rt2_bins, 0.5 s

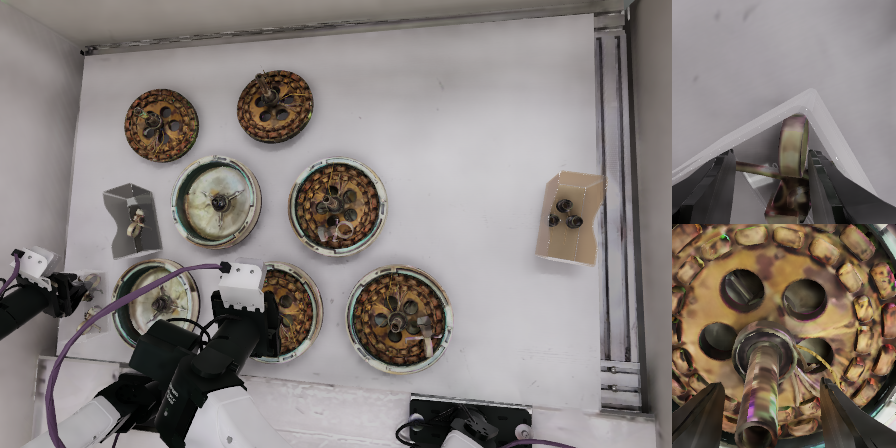R 183 44 99, 41 1 -91, -5 -100 -3, 45. L 231 478 51, 56 -12 -82, -39 -91 -14, 34. Camera 292 -197 698, 9 19 -98, 2 -98 -19

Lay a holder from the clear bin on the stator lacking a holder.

0 128 128 128 128 128 128 125 127 128 128 128 127 128 255
